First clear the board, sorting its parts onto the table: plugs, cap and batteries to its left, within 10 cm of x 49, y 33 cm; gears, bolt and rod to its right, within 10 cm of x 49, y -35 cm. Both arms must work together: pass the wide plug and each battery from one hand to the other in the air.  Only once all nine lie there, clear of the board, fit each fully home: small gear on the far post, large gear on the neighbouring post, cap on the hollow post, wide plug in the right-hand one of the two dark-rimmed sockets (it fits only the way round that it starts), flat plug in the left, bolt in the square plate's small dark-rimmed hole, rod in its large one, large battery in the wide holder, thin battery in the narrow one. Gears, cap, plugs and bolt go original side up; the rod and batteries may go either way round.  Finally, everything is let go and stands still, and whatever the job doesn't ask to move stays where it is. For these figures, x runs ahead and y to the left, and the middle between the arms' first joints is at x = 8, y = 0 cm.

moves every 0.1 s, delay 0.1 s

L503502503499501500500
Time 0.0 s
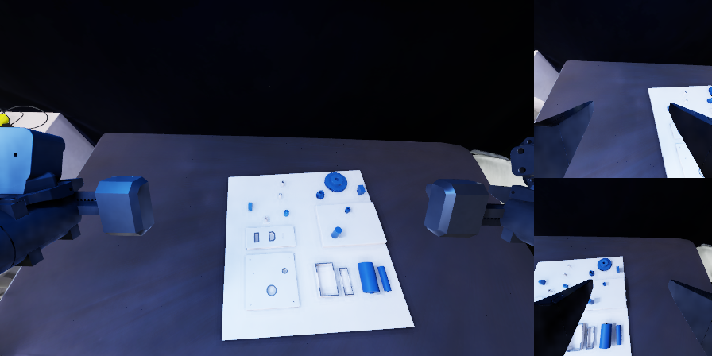C557 R567571292500567574600502498087 L442568292501564577600500499086

L510507510497503500500
L521514518495506500500
L533521526493509500500
L543530531491512501500
L553538532490514502500
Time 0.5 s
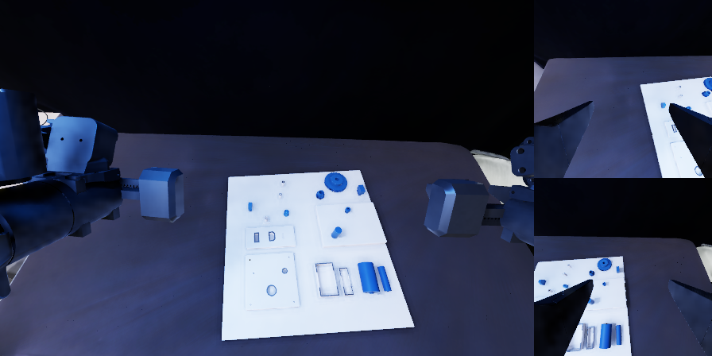C557 R567571292500567574600502498087 L454576302509571569599500487086

L562546530489515503500
L568553525488515503500
L571558518488516504500
L569560510489515504500
L567560502490515505500
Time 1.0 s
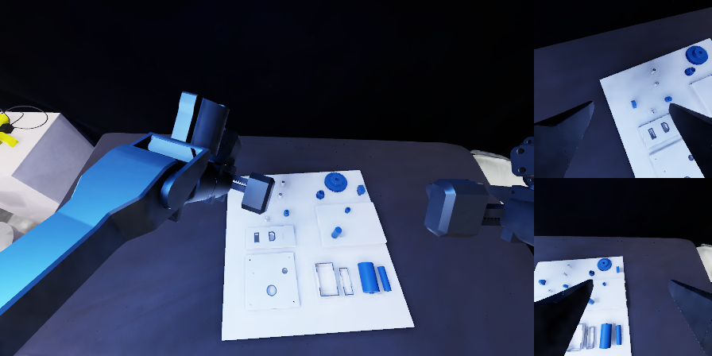C557 R567571292500567574600502498087 L487604313520585549592501461086

L559556496491513504500
L548548493492510504500
L536537493494508503500
L521522495497505502500
L508509498
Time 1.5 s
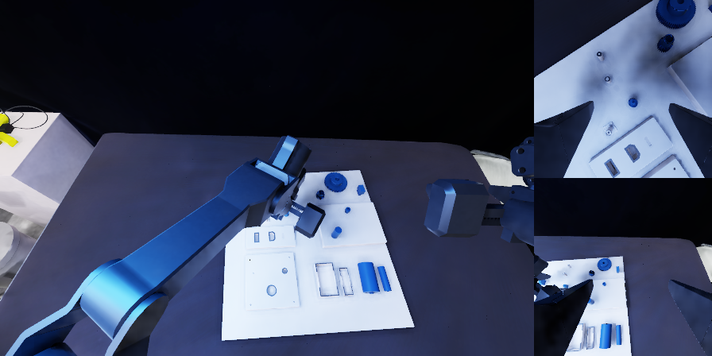C557 R567571292500567574600502498087 L509626310522591534584500445086

L502502500
hold
hold
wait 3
L500503502500499500460
L499507504500498500460
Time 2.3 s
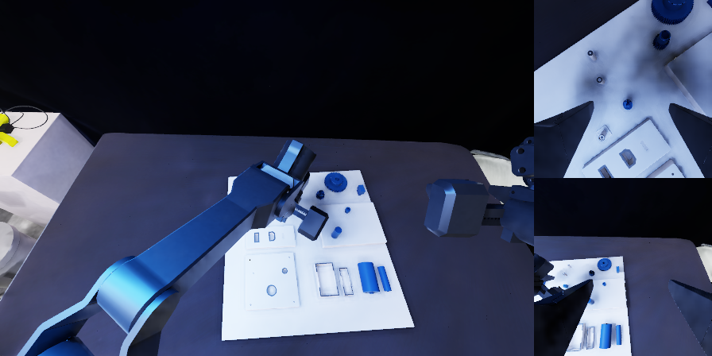C557 R567571292500567574600502498087 L509627310522591534584501445071

L499510504500499500461
L499513502500499500483
L500515500
L500511500
L500505501
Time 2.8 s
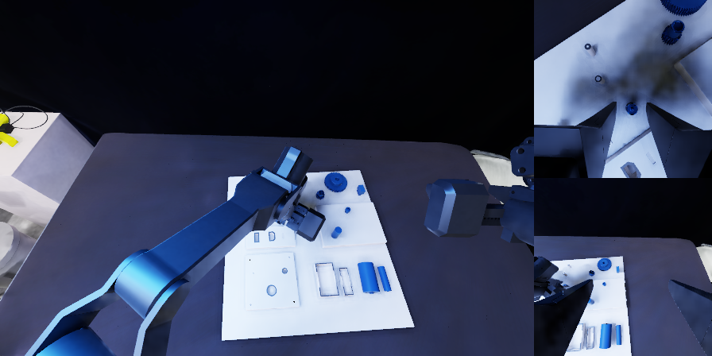C557 R567571292500567574600502498087 L509633311521591534584501446033

L500502501
L500500501500500500467
L499500500500500500467
L500500500500500500482
L500500500500500500490
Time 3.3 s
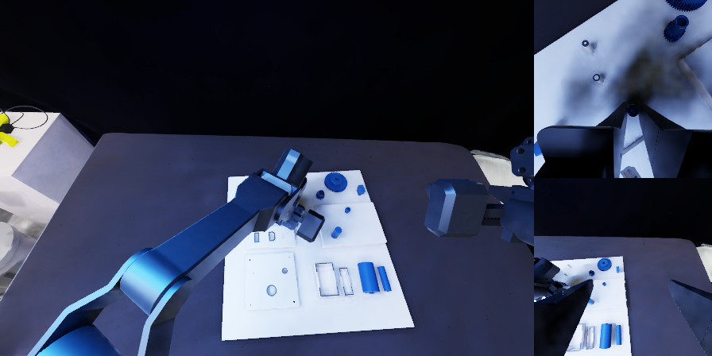C557 R567571292500567574600502498087 L509634311521591534584501446010

L500500500500500500490
L500500501500500500490
L500495500
L500489500
L486482501500497500490
L473475503500494500490
L465473505500492500490
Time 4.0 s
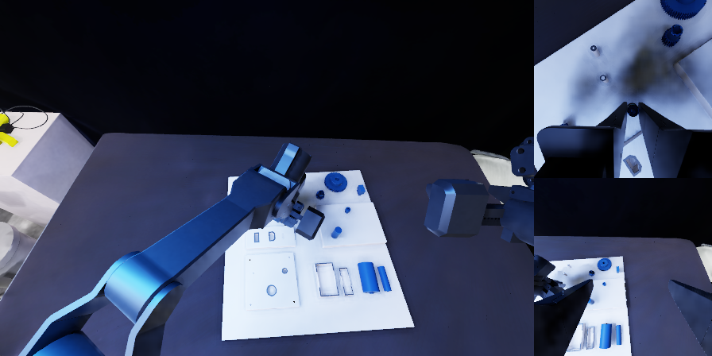C557 R567571292500567574600502498087 L504627312520591535586501449010

L466472503500492500490
L480484501500495500490
L494495500
hold
hold
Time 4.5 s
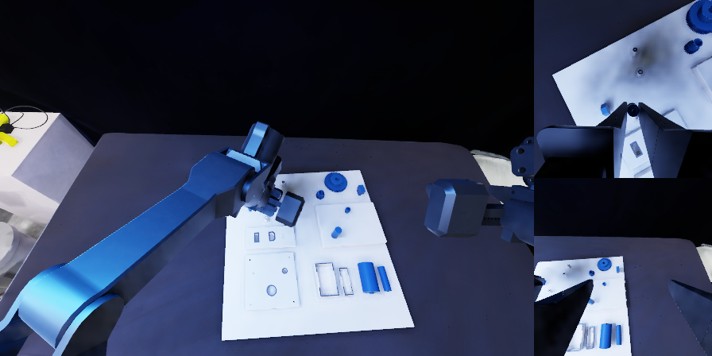C557 R567571292500567574600502498087 L496620313518591537590501456010

hold
hold
L492502504500498500490
L470506514500493500490
L440511524500485500490
L414516529500480500490
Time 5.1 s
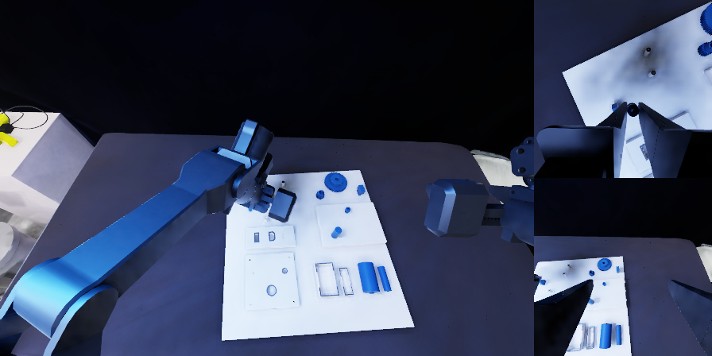C557 R567571292500567574600502498087 L484622318514591538594501465010

L396518526500476500490
L387519517500474500490
L389519506500474500490
L401517497500477500490
L422513492500482500490
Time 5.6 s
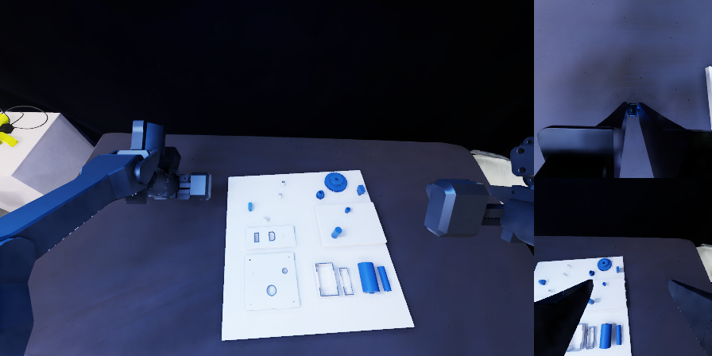C557 R567571292500567574600502498087 L430631324496591541600501508010

L453508493500490500490
L482504497500496500490
L498501500
hold
hold
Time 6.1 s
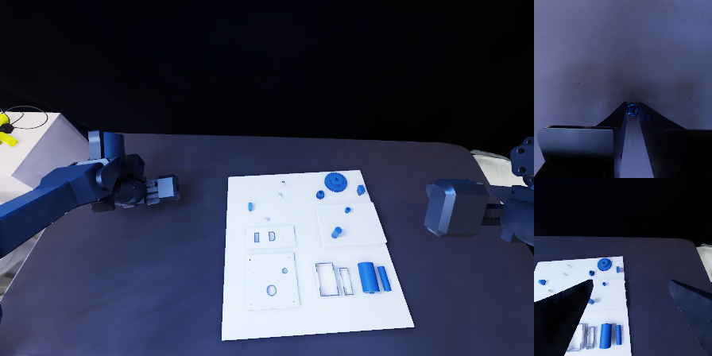C557 R567571292500567574600502498087 L419633322492591540599501517010

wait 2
L500501500
L500504499
L500505500
L500505500
L500504500
L500503500
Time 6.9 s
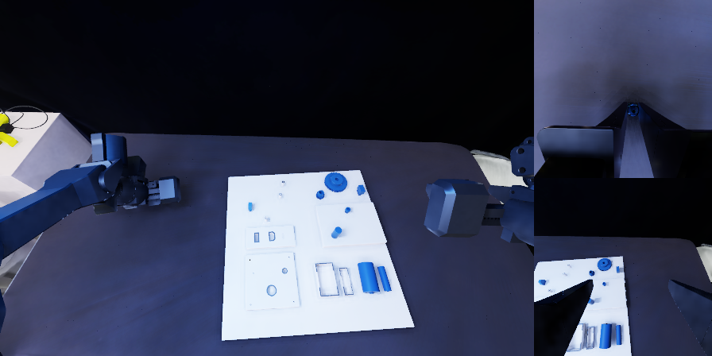C557 R567571292500567574600502498087 L419635322492591540599501517010

L500503500
L500503500
L500503500
hold
hold
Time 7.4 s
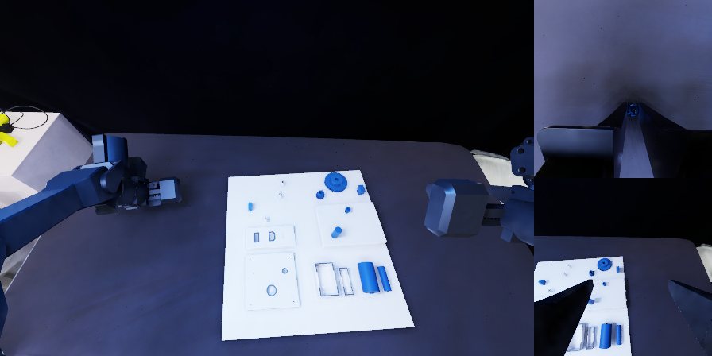C557 R567571292500567574600502498087 L419635322492591541599501517010

hold
L500500499500500500514
L500500499500500500513
L500500499500500500512
hold
L500487500
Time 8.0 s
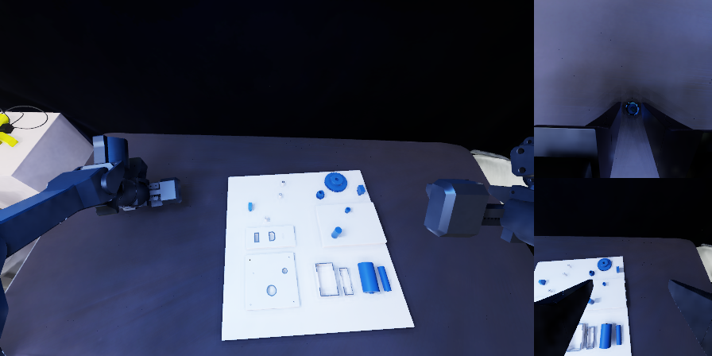C557 R567571292500567574600502498087 L419636322492591540599501517022

L500476500
L512471499500501500507
L524472497500503500507
L519483498
L506493500
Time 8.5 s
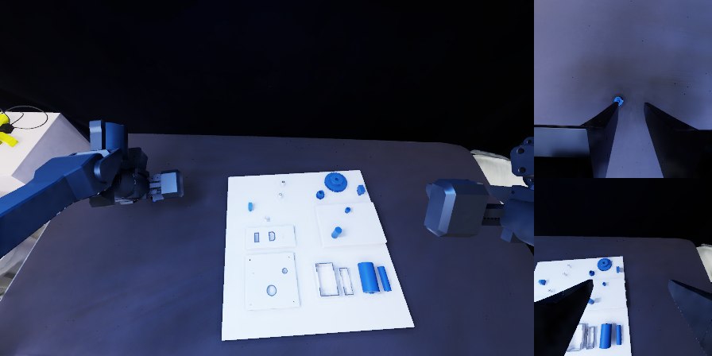C557 R567571292500567574600502498087 L426625321494592540599500514029

L498498500
hold
hold
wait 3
L509500502
L530501504500503500500
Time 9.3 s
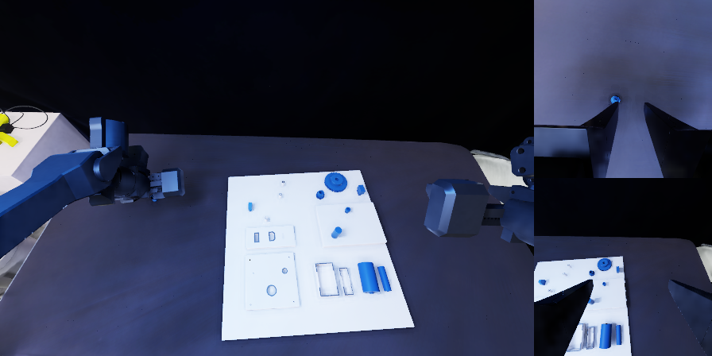C557 R567571292500567574600502498087 L426624321493591540599501515029

L560501504500506499500
L583501501500508499500
L596501495500509499500
L597501487500509500500
L589501480500508500500
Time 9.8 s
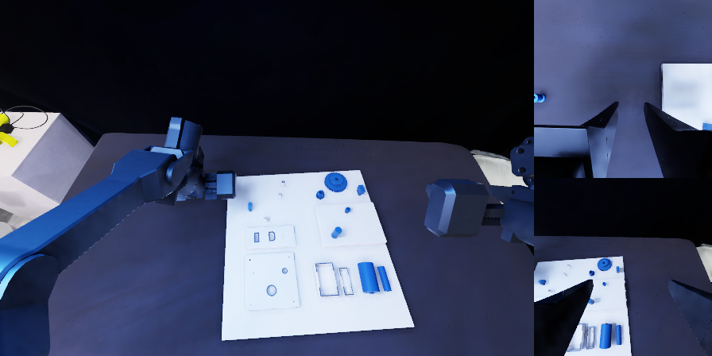C557 R567571292500567574600502498087 L466625321500591541600500501029

L571501479500506500500
L543500485500504500500
L516500494
L502500499
hold
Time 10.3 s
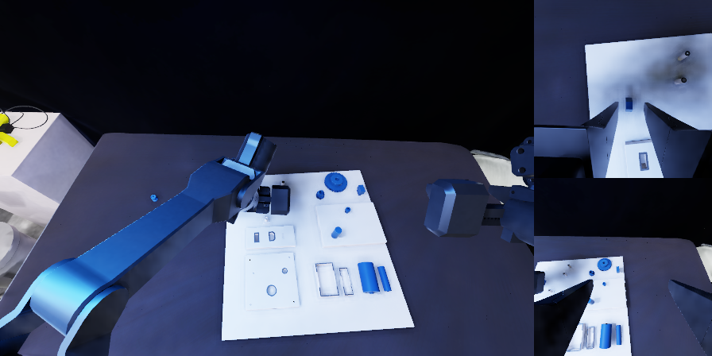C557 R567571292500567574600502498087 L485625315502591541600500495029

hold
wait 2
L501505500500498500500
L502510500500497500500
L501513500
L500513500
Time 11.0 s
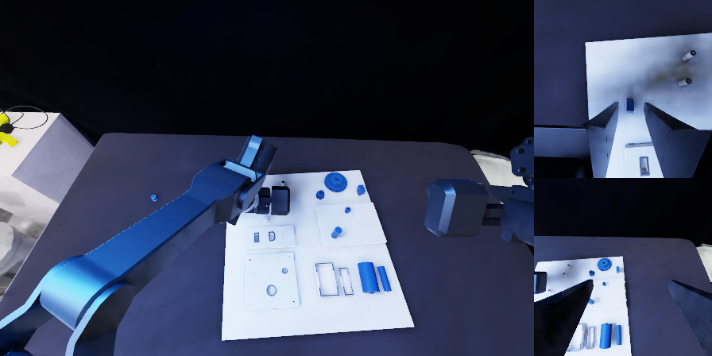C557 R567571292500567574600502498087 L486628315501591541600500497029

L499511500
L500507500
L500504500
L500501500500500499471
L500500500500500500471
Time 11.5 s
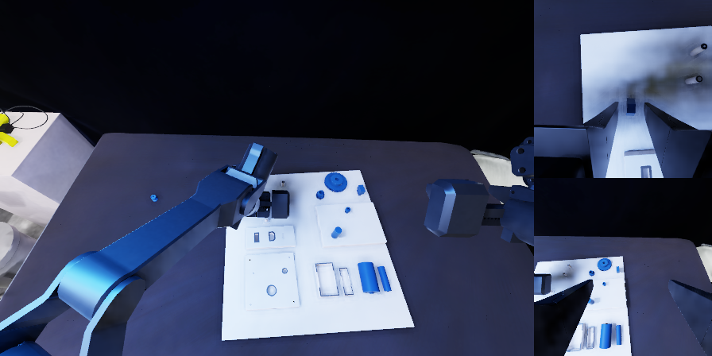C557 R567571292500567574600502498087 L485631315501591541600500497014

L501499500500500500486
L501499501500500500494
L500500501500500500494
L500500500500500500494
L500495500
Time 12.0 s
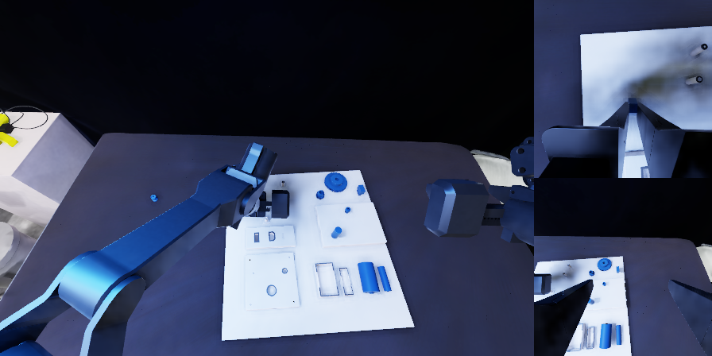C557 R567571292500567574600502498087 L486631315501591541600500497006

L500490500
L489482501500499500494
L476477501
L481485501
L494495500
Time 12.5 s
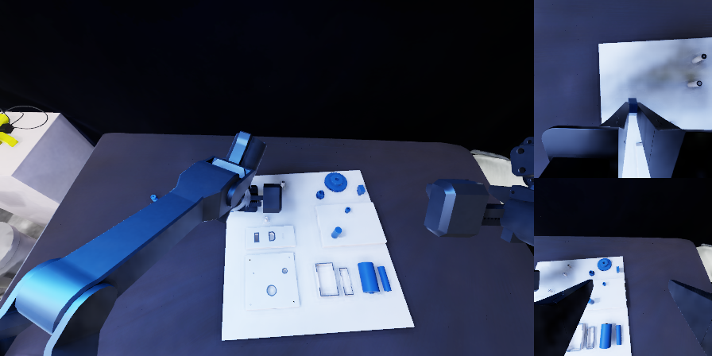C557 R567571292500567574600502498087 L479624315500591541600501498006

hold
hold
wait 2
L489502503500499500494
L462505509500497500494
L429510512500496500494
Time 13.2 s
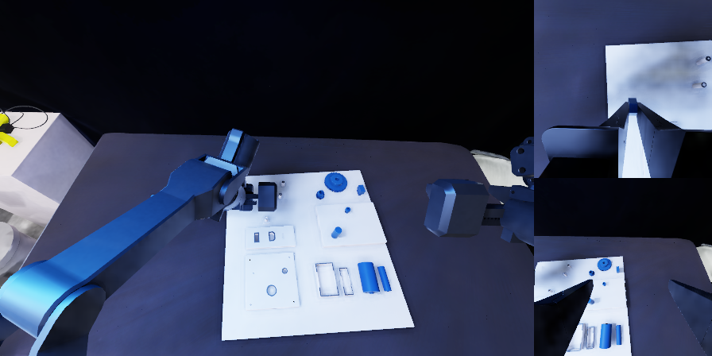C557 R567571292500567574600502498087 L474625316500591540600500500006

L408513510500496500494
L404514503500496500494
L417512495501496501494
L446507493
L479502497
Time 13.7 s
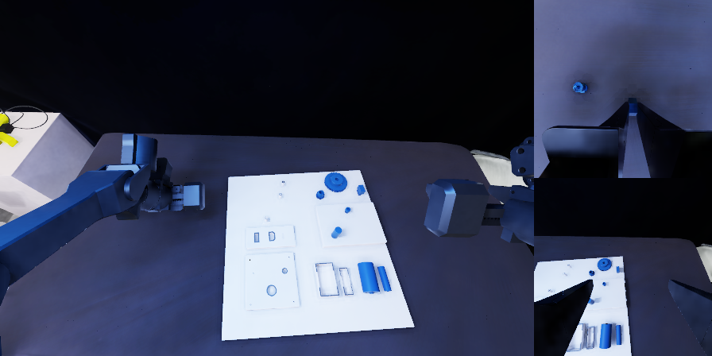C557 R567571292500567574600502498087 L432631317496591541600501507006

L497500499
hold
hold
hold
L501503500
L500507500
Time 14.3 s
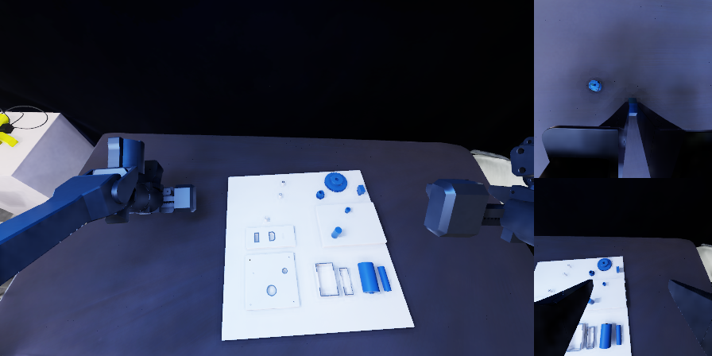C557 R567571292500567574600502498087 L432631317497591541600501507006

L500507500
L500504500
L500503500
L500502500
L500502499499500500514
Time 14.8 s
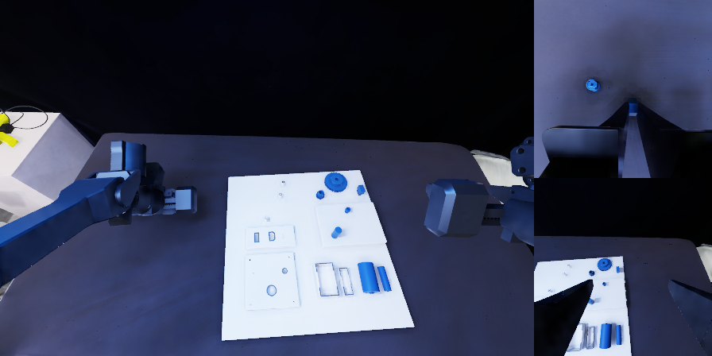C557 R567571292500567574600502498087 L432633317497591541600501507006

L500500499500500500512
L500500500500500500512
hold
L500490501
L500482499
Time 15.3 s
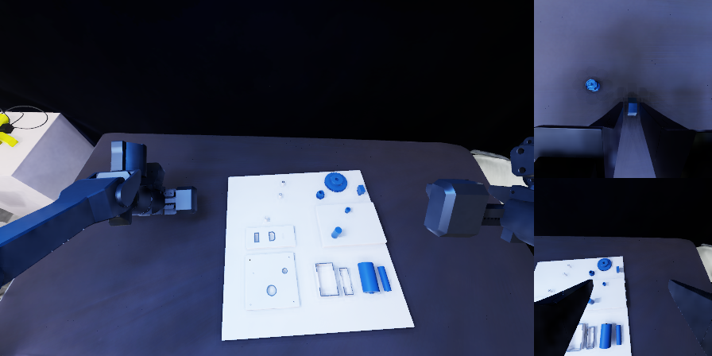C557 R567571292500567574600502498087 L432632316497591541600501507018

L511475494504506502534
L521475488507513504534
L517487490505511503520
L505496497501504501500
hold
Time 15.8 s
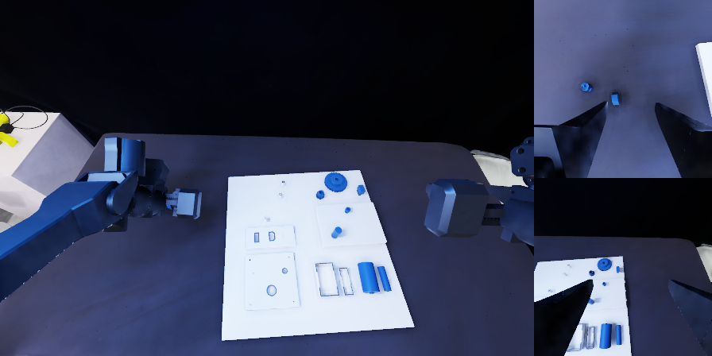C557 R567571292500567574600502498087 L437623314499588547600504495052

hold
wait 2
R499501502
R497504509498499500500
R495509519496498500500
R492514529494498500500
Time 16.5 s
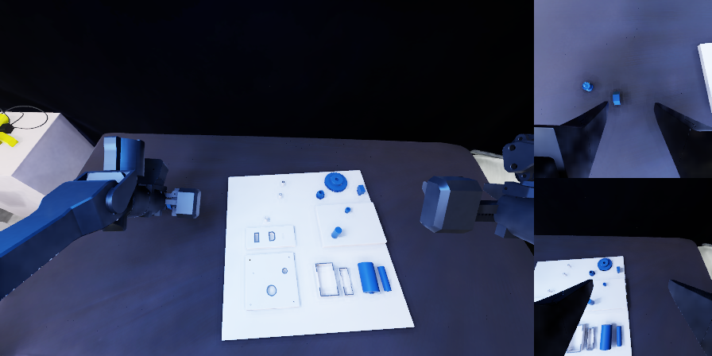C557 R566573296499569572600502499087 L437623314499589546600504495052

R489520536492497500500
R486527541491496499500
R483534544491496499500
R480541545490496499500
R479546544490495499500
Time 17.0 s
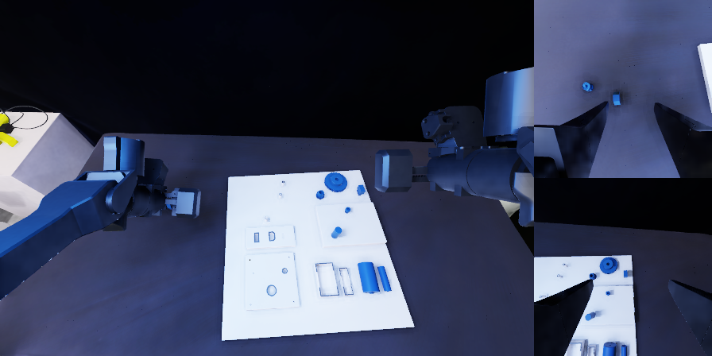C557 R558589316496580560600501506087 L437623314499589546600504495052

R478552541489495499500
R477554536490496499500
R478554531491496499500
R481551524492496499500
R484544518494497499500
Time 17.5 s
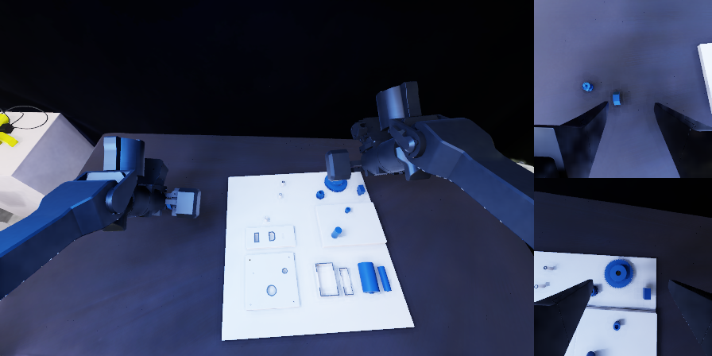C557 R547616332493589545599501513087 L437623314499589546600504495052

R488533512496498499500
R493520507497499499500
R497507503
hold
hold
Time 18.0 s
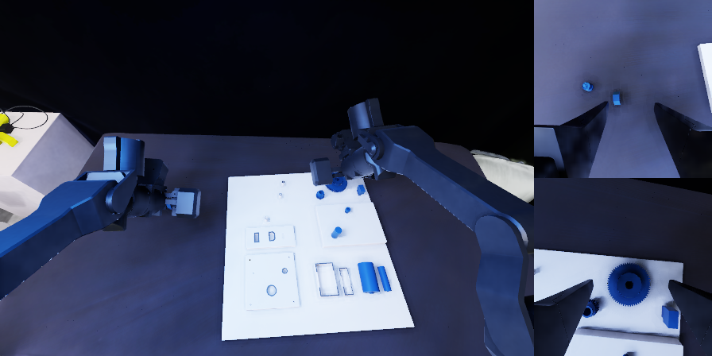C557 R544626335493591540599500515087 L437623314499589546600504495052

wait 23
R499506500500500500464
R499512499500500500464
R498509499500499500478
R499508500
R500508501500500500507
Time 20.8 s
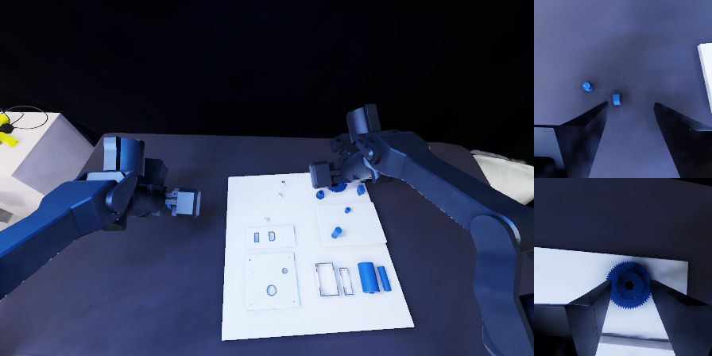C557 R544629335493591540599500516053 L437623314499589546600504495052

R501507501
R500504500
R500501500501500500460
R500500501501500500460
R499499500500500500464
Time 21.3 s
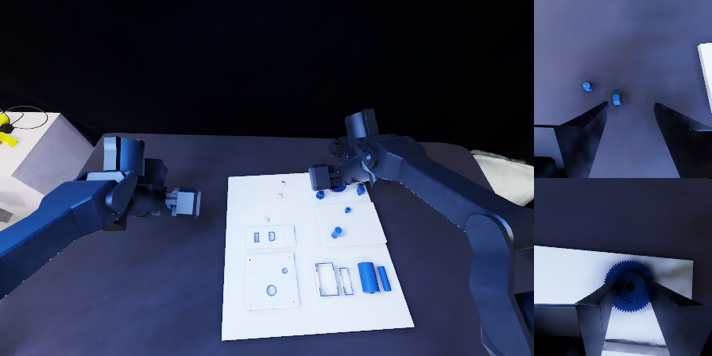C557 R544631335493591541599500516029 L437623314499589546600504495052

R500500500500500500471
R500499500500500500471
R499499500500500500471
R499495500
R500490500
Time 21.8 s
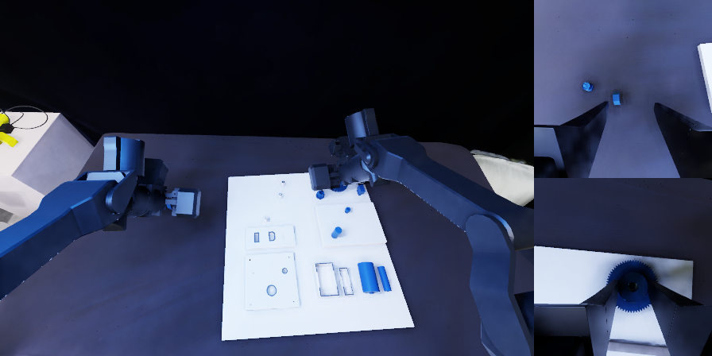C557 R544631335493591540599500516029 L437623314499589546600504495052

R516478490500504500490
R531468479500508500490
R540464474500510500490
R539464474500510500490
R522480484499506500490
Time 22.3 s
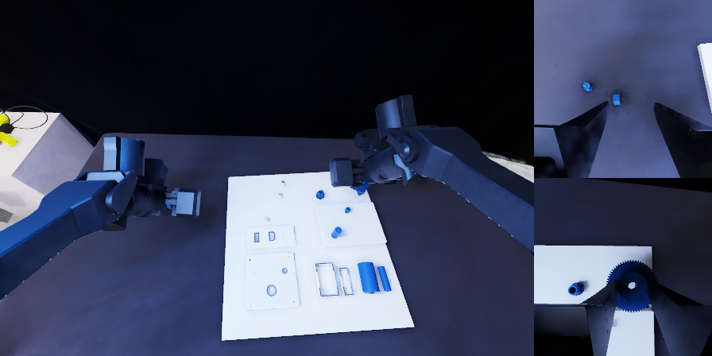C557 R557615326498591541600500504029 L437623314499589546600504495052

R507494495
hold
hold
hold
hold
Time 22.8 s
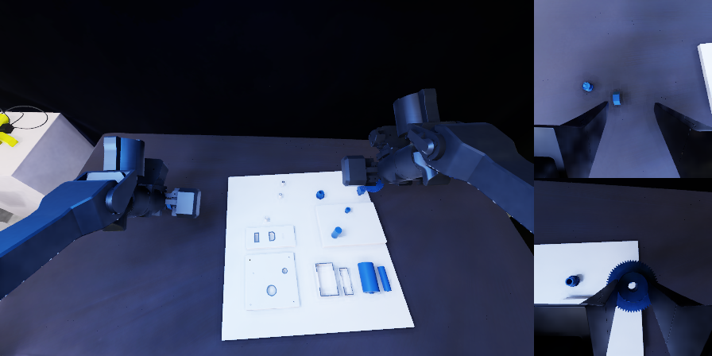C557 R559614325499591541600500502029 L437623314499589546600504495052

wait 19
R506502498500501500490
R522507493500504500490
R541513486500509500490
R556519478500513500490
R563523469500515500490
R564525461500516500490
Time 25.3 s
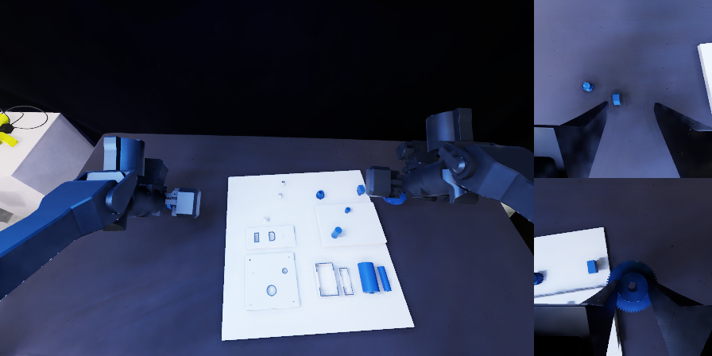C557 R580621316506592540599500485029 L437623314499589546600504495052

R558525456500516500490
R547523457500514500490
R534517465500511500490
R520510477500506500490
R508504491
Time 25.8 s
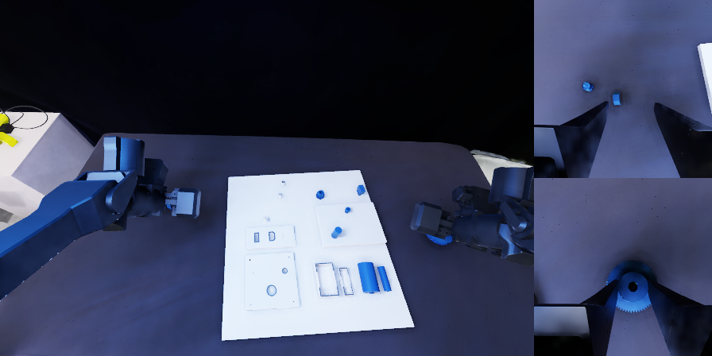C557 R601631297515592537593500464029 L437623314499589546600504495052

hold
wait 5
R499501500
R500503500
R500505500
R500505499
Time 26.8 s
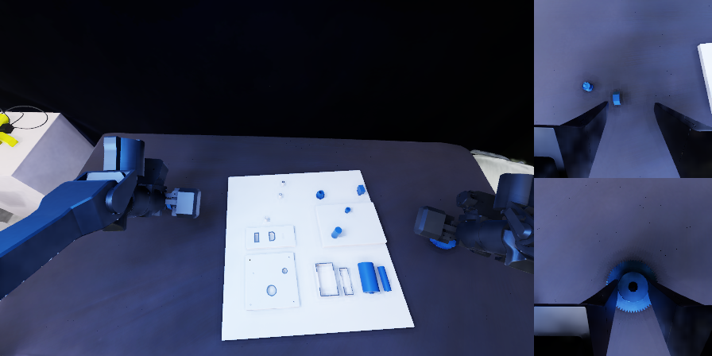C557 R601631297515591538593500464029 L437623314499589546600504495052

R500504499
R500503500
R499504500
R500504500
R500503499
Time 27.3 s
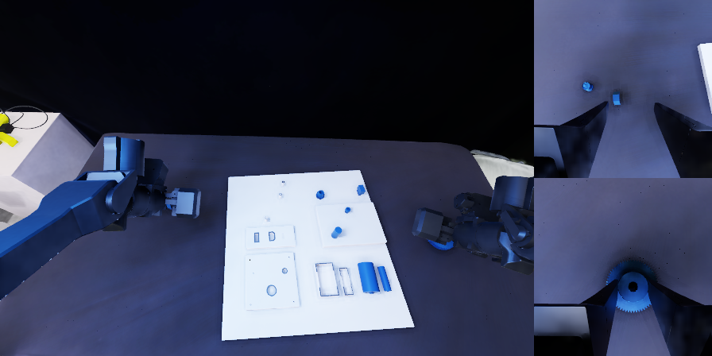C557 R601633297515591538593500464029 L437623314499589546600504495052

hold
hold
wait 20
R500499500500501500514
R499498500500500500512
R500499500500500500512
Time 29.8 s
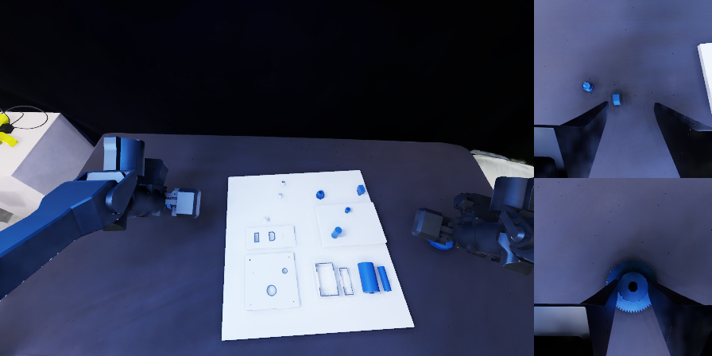C557 R601633297515591538593500464043 L437623314499589546600504495052

hold
R501493501
R500486501
R489478506501497500494
R478473511502494499494
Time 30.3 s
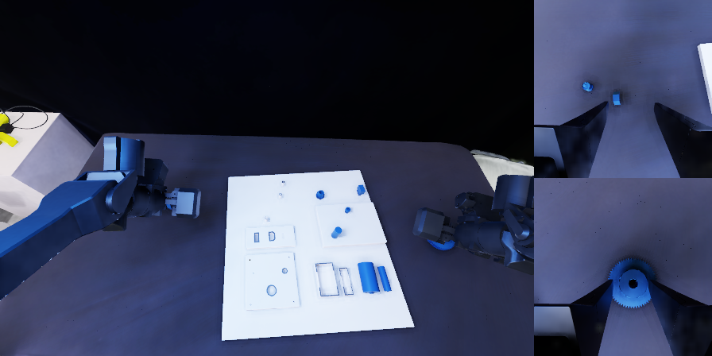C557 R600629297514592537594500465037 L437623314499589546600504495052

R484482508501496499500
R495492504
R502497502
R501498502
R501497502
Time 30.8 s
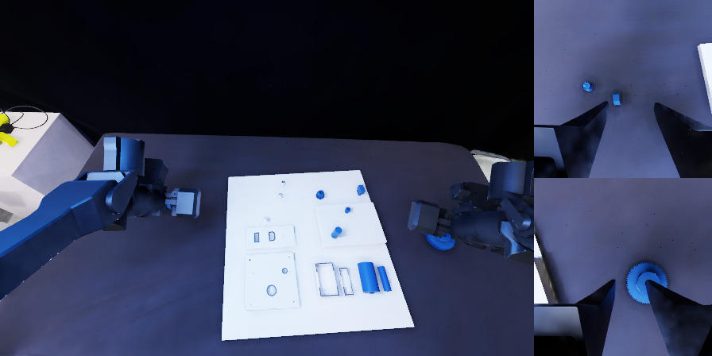C557 R595626299512592538595500469035 L437623314499589546600504495052

R501497502
R501498502
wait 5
R493499506500498500500
R475498520500491500500
R448499538500484500500
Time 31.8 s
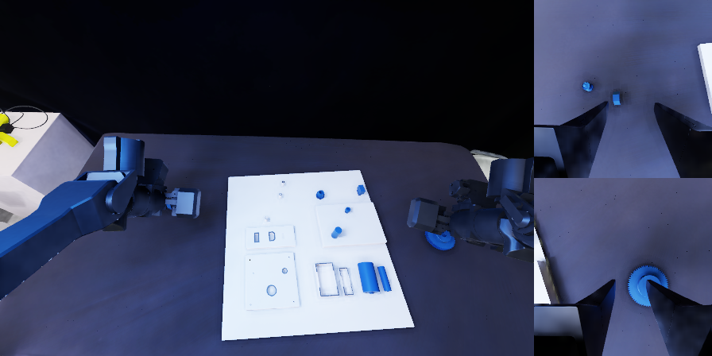C557 R592624302511591539596500473035 L437623314499589546600504495052

R423500548500477500500
R404501547500474500500
R394503538500473500500
R395506526500475500500
R413506515500480500500
